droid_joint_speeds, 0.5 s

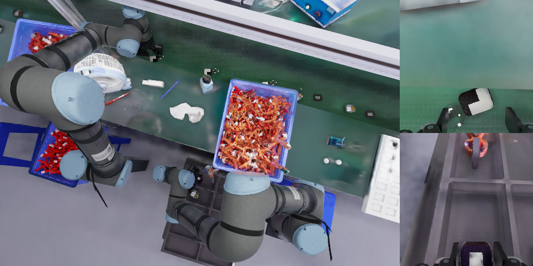R joints 7 -139 -100 -69 92 183, 63 -23 -150, 3 -61 -79, -100 -6 0, 43. L joints -84 -117 -100 -53 90 184, 617 404 48, 0 0 -100, -3 100 0, 67. Camera 149 1 1008, 15 4 -99, 29 -96 0

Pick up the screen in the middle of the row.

[-0.03, 0.24, 0.01, -0.01, -0.03, 0.03, 0.32, 0.00, 0.00, 0.00, 0.00, 0.00, 0.00, 0.22]
